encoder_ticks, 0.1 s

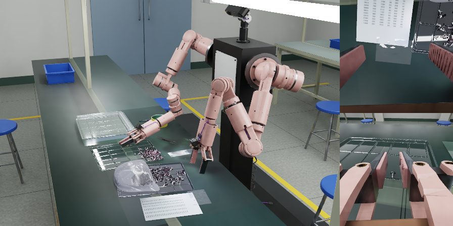R joints -56 95 32 -73 -42 60 83, 546 -60 36, 93 19 -31, 20 -98 0, 17. L joints -111 -74 101 -140 -31 137 -49, 381 446 121, 25 2 -97, 0 -100 -2, 81. Camera 935 1677 837, -32 -88 -34, -94 34 0
1409,3131,2408,1214,1571,2732,2992,17,790,1206,3197,451,1696,3602,1489,81

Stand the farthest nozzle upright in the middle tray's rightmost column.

1409,3132,2409,1221,1573,2727,2993,18,790,1206,3197,451,1696,3602,1489,81
